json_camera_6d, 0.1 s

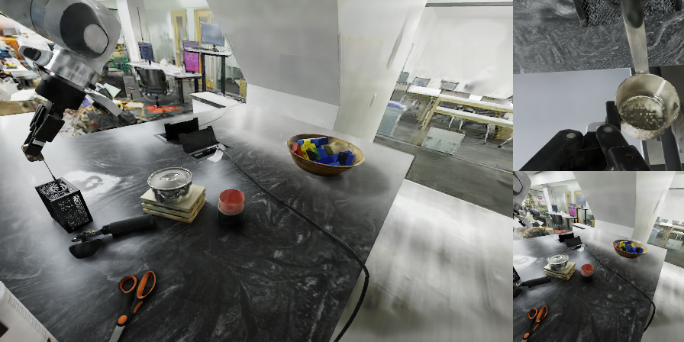R -504 -54 472, -47 89 -2, 73 37 -58, 41. Camera 474, 9 -85 -52
{"arm": {"position": [-0.504, -0.054, 0.472], "rotation": [0.506, 0.281, 0.815, 0.726, 0.371, -0.579], "gripper": 0.041}}

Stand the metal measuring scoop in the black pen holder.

{"arm": {"position": [-0.508, -0.020, 0.494], "rotation": [0.503, 0.286, 0.816, 0.728, 0.368, -0.578], "gripper": 0.001}}
